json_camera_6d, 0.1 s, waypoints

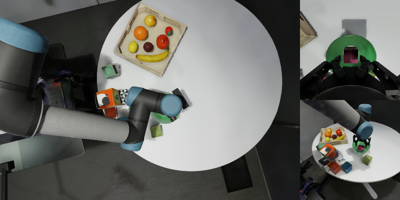R 71 40 919, -1 8 100, 53 84 -6, 67. Camera 990, 0 -8 -100
{"arm": {"position": [0.071, 0.040, 0.919], "rotation": [0.845, -0.532, 0.049, 0.534, 0.843, -0.061], "gripper": 0.067}}

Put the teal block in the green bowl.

{"arm": {"position": [0.073, 0.040, 0.897], "rotation": [0.842, -0.537, 0.051, 0.539, 0.839, -0.069], "gripper": 0.078}}
